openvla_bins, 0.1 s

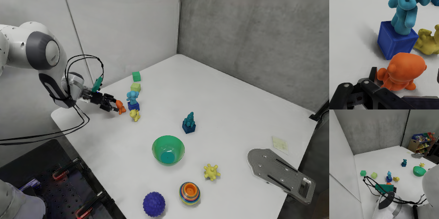R -277 -18 1035, 85 36 38, 15 54 -83, 88. Camera 750, 2 -72 -69

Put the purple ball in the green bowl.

119 122 121 128 128 128 254
